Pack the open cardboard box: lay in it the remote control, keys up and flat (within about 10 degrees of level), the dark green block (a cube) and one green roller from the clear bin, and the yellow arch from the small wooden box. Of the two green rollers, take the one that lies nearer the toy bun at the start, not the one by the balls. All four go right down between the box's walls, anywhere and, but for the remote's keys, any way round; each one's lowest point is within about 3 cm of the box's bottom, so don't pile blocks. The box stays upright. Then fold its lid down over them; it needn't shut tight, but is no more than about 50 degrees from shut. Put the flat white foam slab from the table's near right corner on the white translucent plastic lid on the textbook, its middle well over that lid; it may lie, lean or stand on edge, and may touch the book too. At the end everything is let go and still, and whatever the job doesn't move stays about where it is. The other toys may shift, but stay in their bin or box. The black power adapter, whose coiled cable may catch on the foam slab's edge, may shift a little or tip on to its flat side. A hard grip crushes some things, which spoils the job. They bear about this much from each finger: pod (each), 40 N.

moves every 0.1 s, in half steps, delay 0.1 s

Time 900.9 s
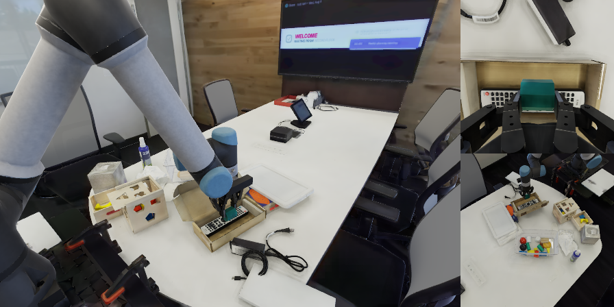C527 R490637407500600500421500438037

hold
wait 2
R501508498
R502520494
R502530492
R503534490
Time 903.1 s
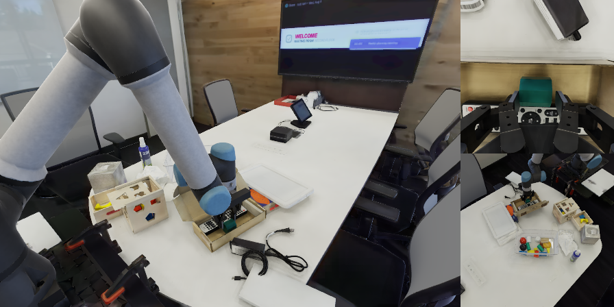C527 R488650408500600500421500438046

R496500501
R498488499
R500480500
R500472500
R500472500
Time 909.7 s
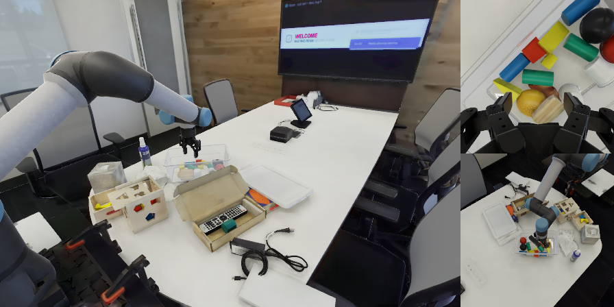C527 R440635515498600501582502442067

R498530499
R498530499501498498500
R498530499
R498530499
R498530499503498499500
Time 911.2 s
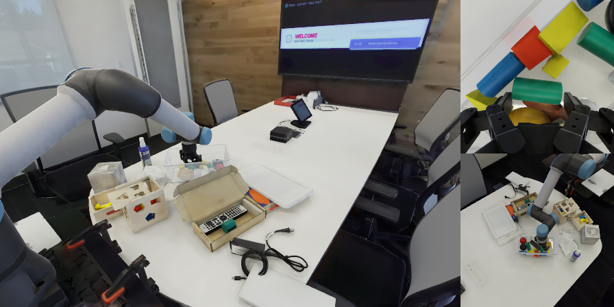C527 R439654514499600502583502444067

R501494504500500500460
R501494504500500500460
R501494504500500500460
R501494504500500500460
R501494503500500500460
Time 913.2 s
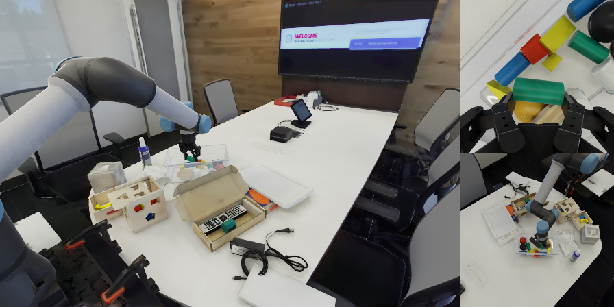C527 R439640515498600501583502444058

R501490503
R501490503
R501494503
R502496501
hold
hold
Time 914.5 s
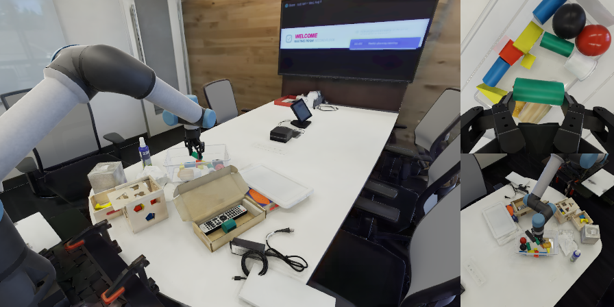C527 R450629507499600502570502429058

R630350331498588499490
R609366331500582500490
R577396354500568500490
R545436401500546500490
R519474453500522500490
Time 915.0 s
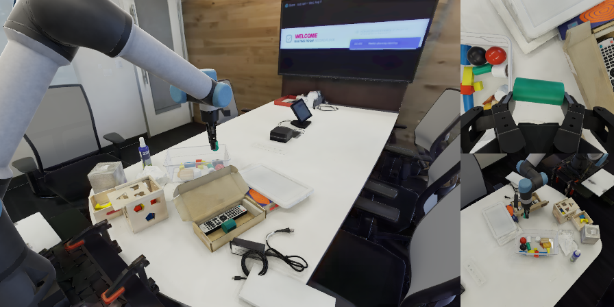C527 R475598470500600502514502401058

R504496487
hold
hold
hold
R512514487499506502490
R543548455500526500490
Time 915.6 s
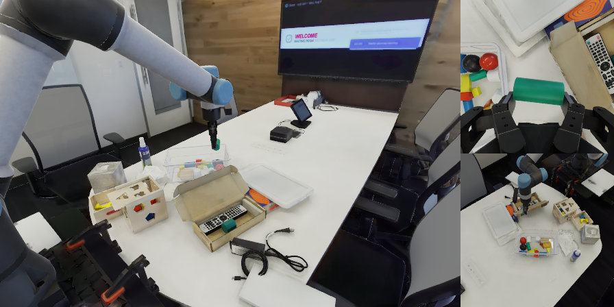C527 R476598469500600502511502401058

R583594408500554500490
R610634362500578500490
R614654328499592502490
R598654313499596502490
R574640316499590502490
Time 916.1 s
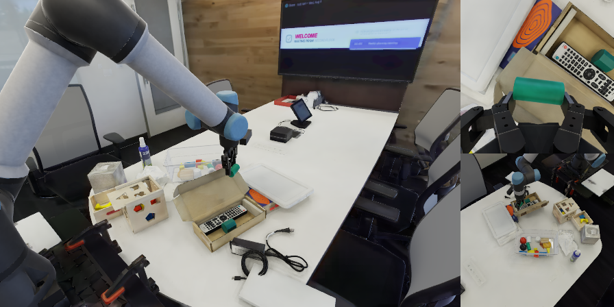C527 R498624439501600502455503411058

R548610345499574502490
R526572397499548502490
R509536452499524502490
R500516485497506501490
R497508497
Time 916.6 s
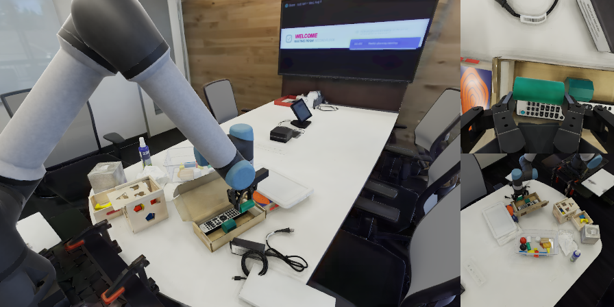C527 R505638418502600502427502432058

R496508499
R498508499
R498508499
R498504499
hold
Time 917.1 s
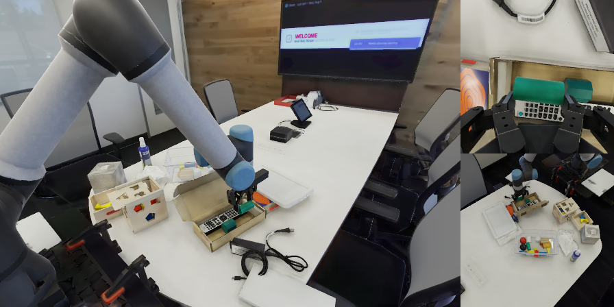C527 R504639418501600501427501432058

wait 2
R502512501
R502524501
R503534499
R503534499503498499490
R504532499
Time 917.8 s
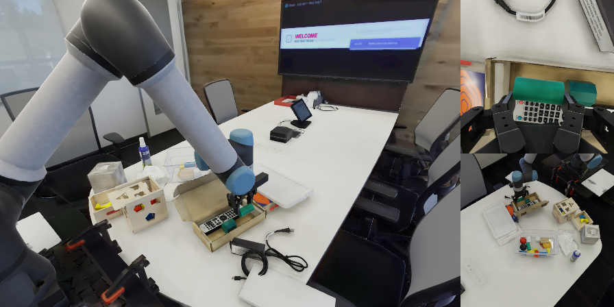C527 R504643418501600501427501432058

R503532499
R501532498
R501532498
R503522499
R503518499
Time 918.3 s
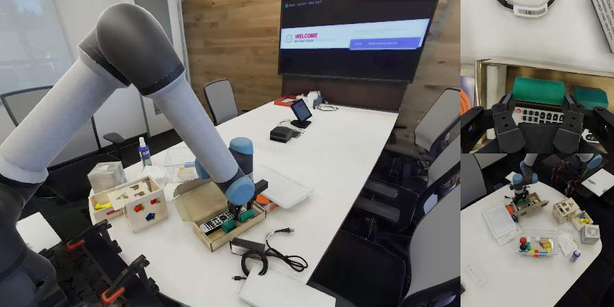C527 R504650417502600502428502431058

R504516499
R503512499500500500514
R503504499500500500508
R503500499500500500508
hold
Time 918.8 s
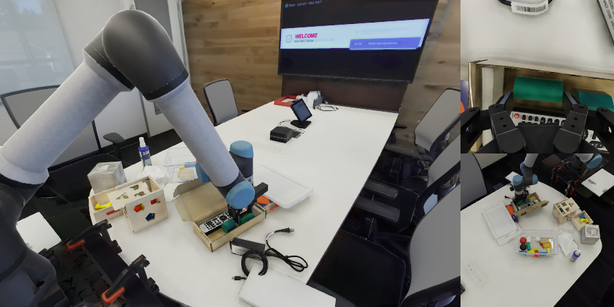C527 R504652417502600502428502431065

R503498499
R502496501
R500484500
R502472501
R502464501500500500462
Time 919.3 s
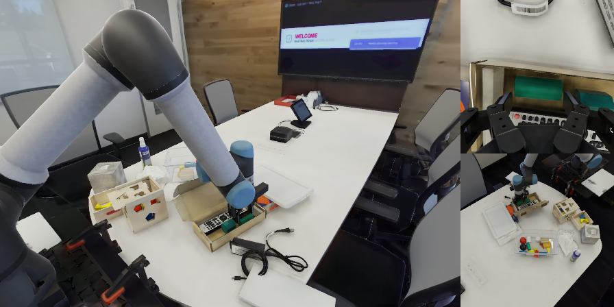C527 R504651417501600502428502431066

R502464501500500500462
R500464500500500500464
R500464500500500500479
R500476500500500500493
R500486500
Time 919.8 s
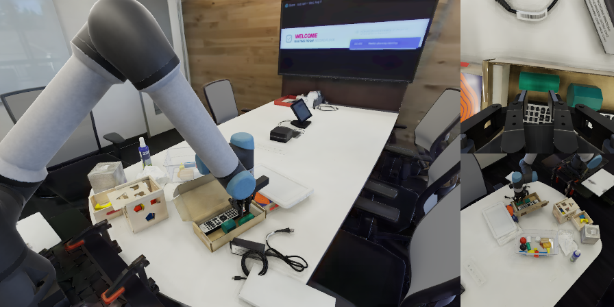C527 R505644417501600501428502431028

R500494500
R498496499
hold
hold
hold
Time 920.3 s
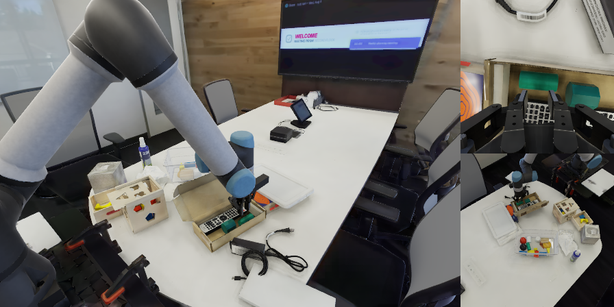C527 R505643417501600501428502431028

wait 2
R485484516
R441444555
R376388604500496500500
R308342633
R356388591
R330380581499496502500
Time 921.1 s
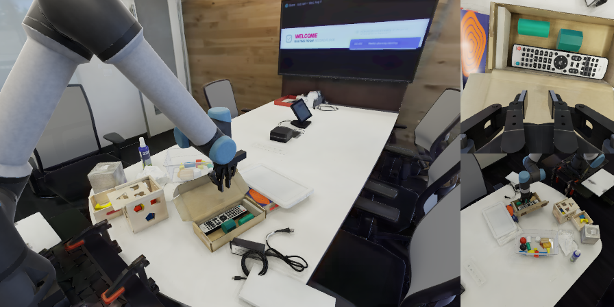C527 R478620437501600502429502430028

R301374566497494501500
R321386557497494501500
R335402532
R354418518499496502500
R351416514
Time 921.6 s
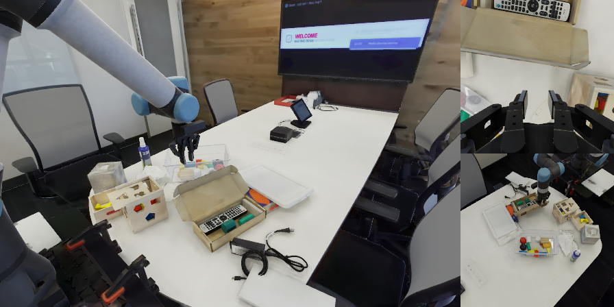C527 R446600446500600500431500428028

R430464503
R481494500
hold
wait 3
R479514506499492502500
R426548517497472503500
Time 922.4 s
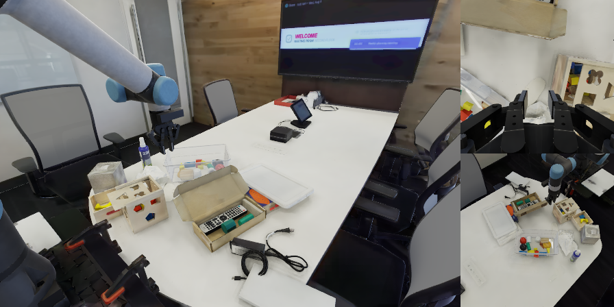C527 R432593447500600500432500426028

R350592525496446507500
R281632518493422508500
R242650495493408510500
R326602486494438506500
R329598466493438508500
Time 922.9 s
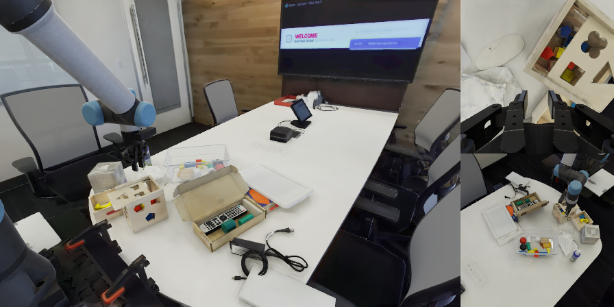C527 R393615450496600496474495404028

R334594448493438508500
R300612429493424510500
R373572444496450505500
R442536471497478503500
R486510491
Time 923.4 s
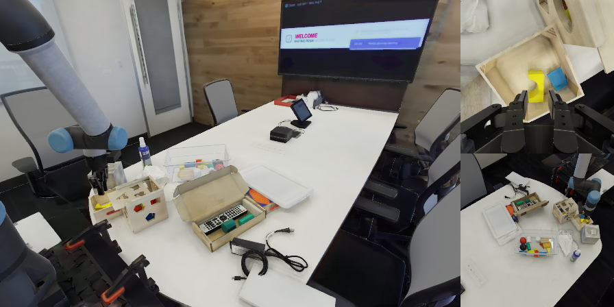C527 R359634439494599489519490402028

hold
hold
hold
R498514499
R499524497
R497532497502500501500
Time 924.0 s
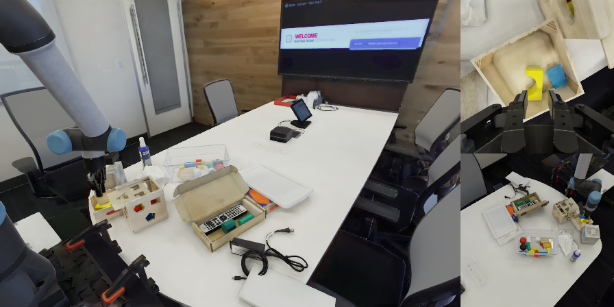C527 R359636439493599488519490402028

R497530497
R497532497
R497532497
R495532496501500503500
R495530496
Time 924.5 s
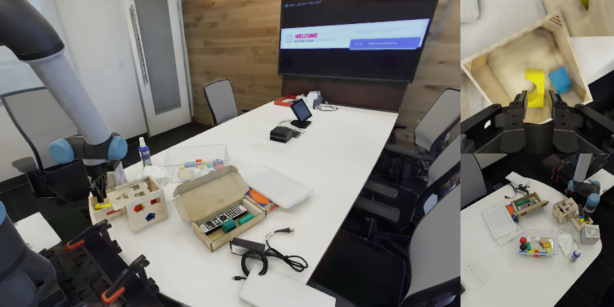C527 R358643438493599489519491402028

R497530497
R497532497
R497532497
R497532497
R498526499
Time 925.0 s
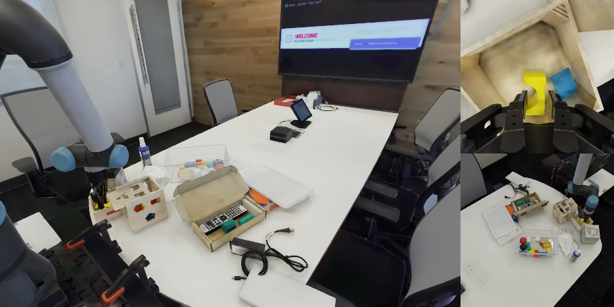C527 R357649437492599490519492402028

R498524499
R499514502500500500491
R499506502500500500491
R499500504500500500473
R499498502500500500481
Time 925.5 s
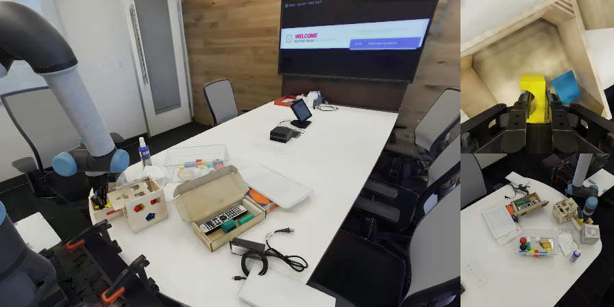C527 R357652437492599490519491402017

R499498502502500501483
R499494502502500501484
R499494502500500500484
R502494501
R501486503
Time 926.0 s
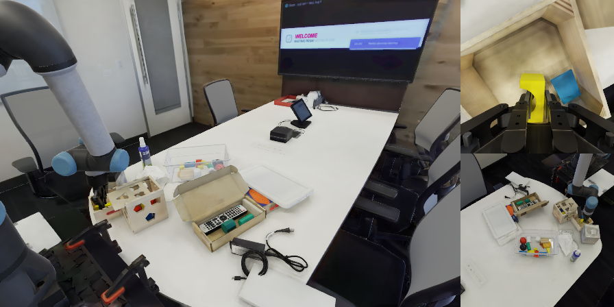C527 R357652437492599490519491402016

R501478503
R501470504
R501470503
R503468503
R503468503
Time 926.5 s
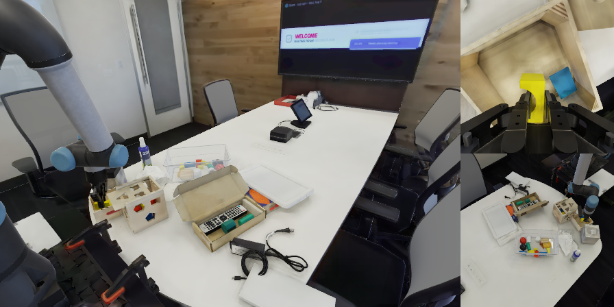C527 R357647437492599489519491402016

R503470503
R501470503
R502480501
R502488501
hold
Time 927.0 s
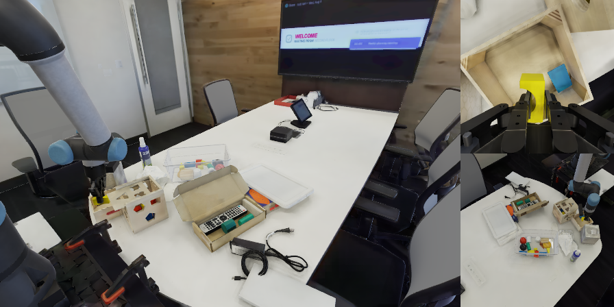C527 R357642438492599490519491402016

hold
hold
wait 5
R511486504
R542450513501492498490
R583398522501484498490
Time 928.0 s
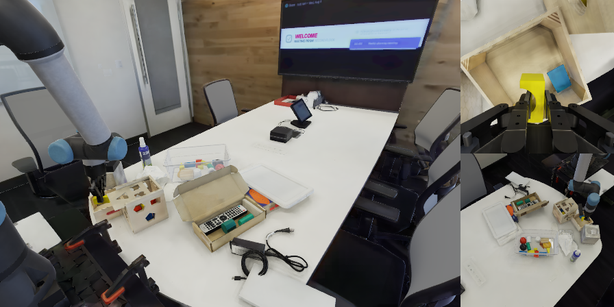C527 R360639438492599489520491402016

R621348521501476496490
R644314507501472498490
R652296484499468497490
R644298461498468499490
R622316444498472499490
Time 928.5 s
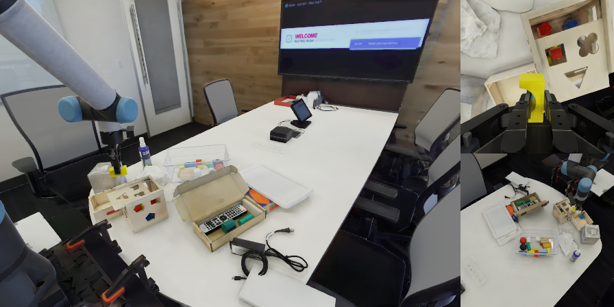C527 R390600437496599487541489409016

R591354442498478499490
R555404458500486500490
R524456482500492500490
R507486498
R501500504
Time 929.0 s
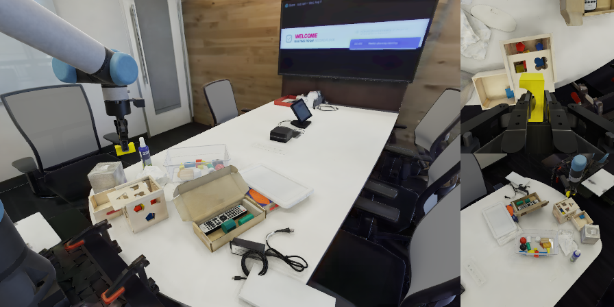C527 R402580428498599486550489414015

hold
R501500504
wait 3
R520512504
R575546507499498496490
R654594504498494493490
R723642483495490490490
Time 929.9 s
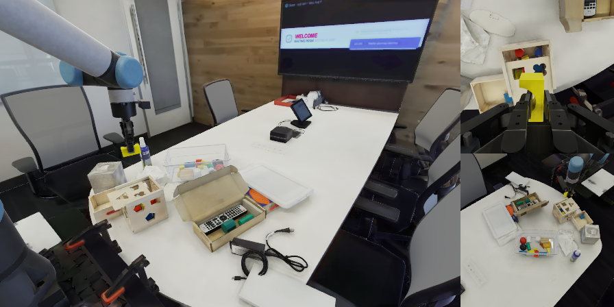C527 R414587430500599486551488415015

R760674445490486491490
R674620447492492493490
R668624418489492495490
R665632392487492496490
R645620398489492496490
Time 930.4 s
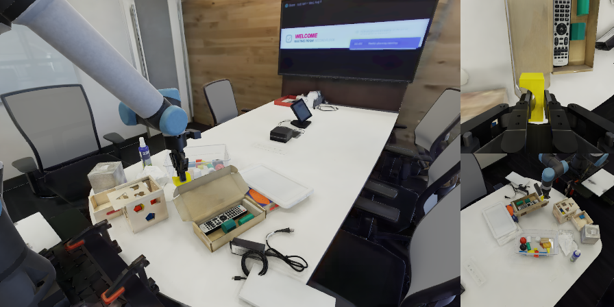C527 R460618416508598479557479421015

R610600396488494498490
R585584401490496499490
R585588396489496501490
R533540449
R505512485
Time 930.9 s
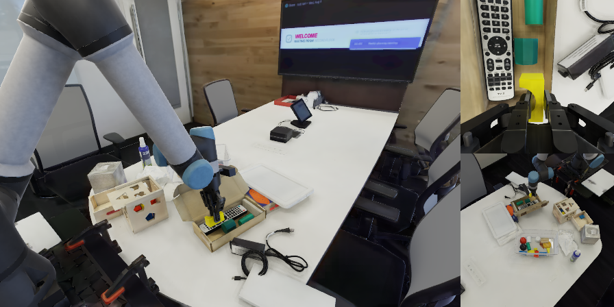C527 R480636397510596473560473424015

R495502496
R497502495
R497502495
R497502497
hold
hold
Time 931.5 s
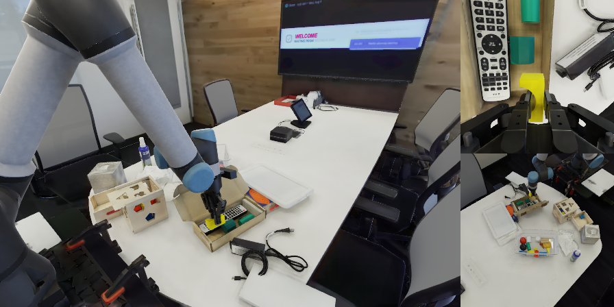C527 R480636396509596473560473425015

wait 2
R498512499
R498524499
R498532499
R498532499
R499532502
R501534503
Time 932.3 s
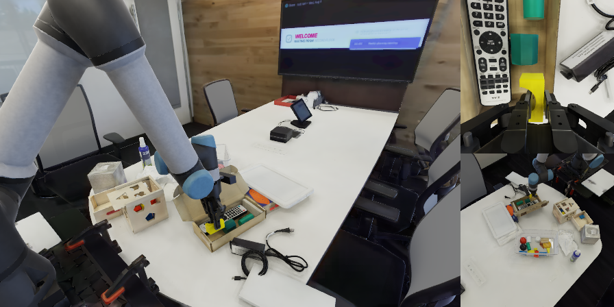C527 R479643396509596472560473425015

R503532503
R503530503
R503520503
R503516503
R503514503
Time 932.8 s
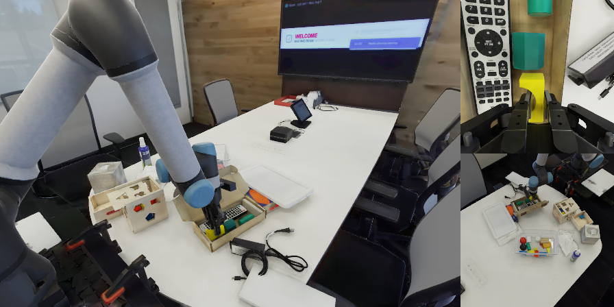C527 R479648396509596472560473425015

R503512503500500500514
R503504503501500498508
R503498503501500498508
R503498503
R503498503
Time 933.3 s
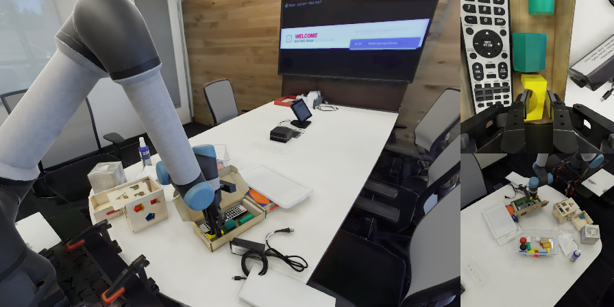C527 R479650396509596472560472425023

R503496503
R501484503
R501474503
R502466501
R500466500
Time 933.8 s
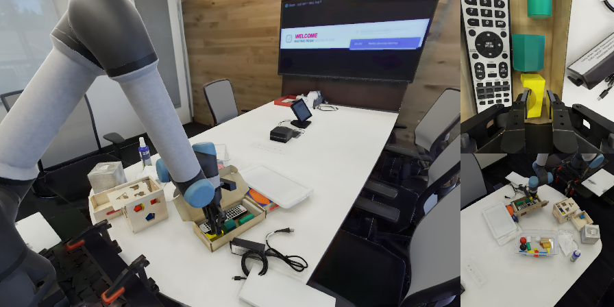C527 R479647396509596472560472425023

R500464500
R500464500
R500476500
R498488499
hold
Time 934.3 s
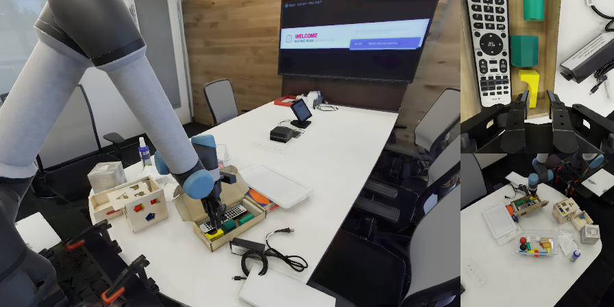C527 R479641396510596473560472425023

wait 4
R499498502
R500496508501504498500
R501492517501510496500
R502486528504518493500
R503480539505524491500
R502474549505528489500
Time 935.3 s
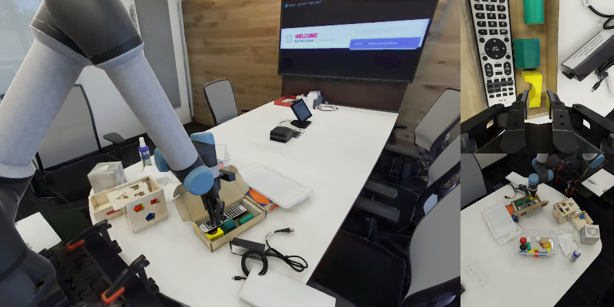C527 R479639400510596473551472419023

R501470557506532487500
R497466562507536485500
R496462568509540486500
R492458573509542484500
R489454576511544485500
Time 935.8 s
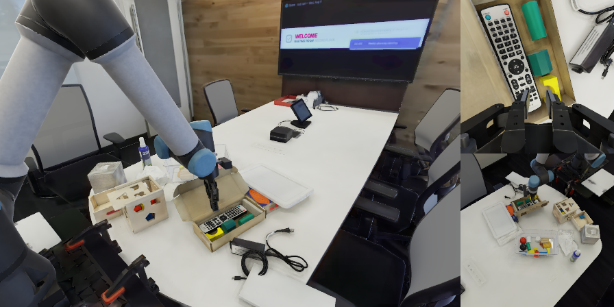C527 R478633412512596474527472408023

R484452579512546483500
R481448580513548485500
R478446579511548485500
R474444578513548485500
R471446575513546485500
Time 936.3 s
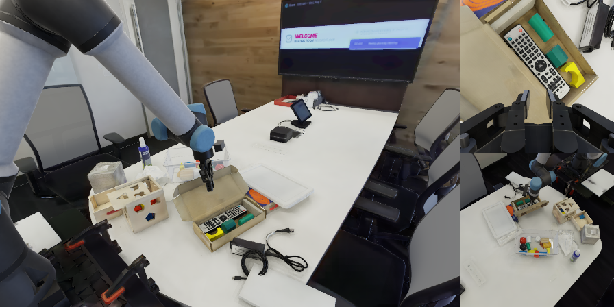C527 R473622428515596477489479403023

R470446570512544487500
R469448566512542487500
R470448562512540489500
R470452556512536489500
R472456550509532492500
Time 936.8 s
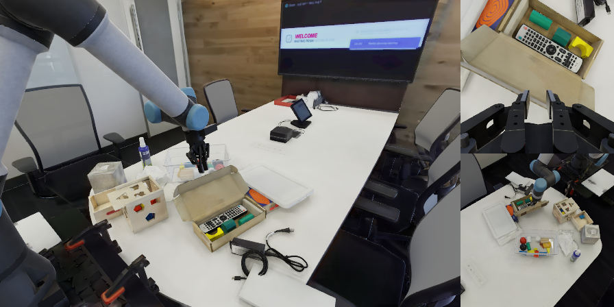C527 R465610444518597481453491412023

R474462542509528492500
R479468535508522494500
R483476526506516495500
R490484518503510497500
R497490510
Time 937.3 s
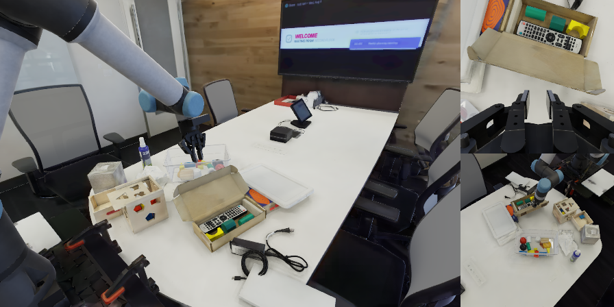C527 R460604450519597482439497421023

R503494505
R503496505
R503498503
R503498503
R503498503
hold
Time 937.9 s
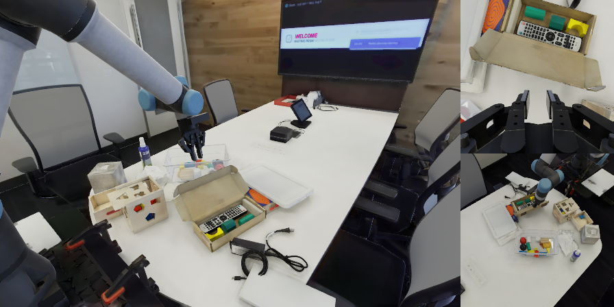C527 R460603451519597482439497421023

hold
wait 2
R500540500502510501500
R496624499503530499500
R486700491503548497500
R482692484501546498500
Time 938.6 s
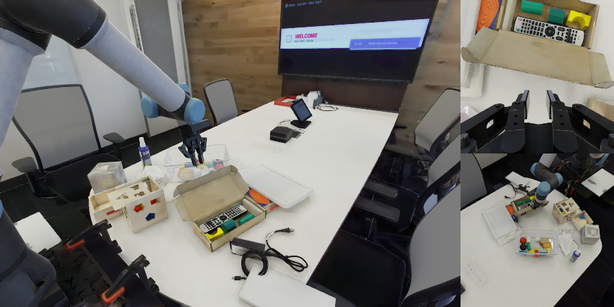C527 R460620451517597481427500431023

R486608485500526500500
R492536491499508502500
R497504497
R497504497
R497504497
R497504497
R499502497
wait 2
R505502489
